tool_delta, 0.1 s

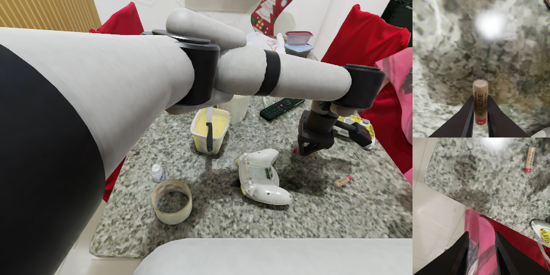R 437 249 208, -1 100 -1, -46 0 89, 27. L 262 409 353, 0 100 1, -33 1 -94, 13. Base. Camera 440, 0 72 70, 100 0 0

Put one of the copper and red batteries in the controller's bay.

R500500500500500500502 L496506484497498497493 B500500500
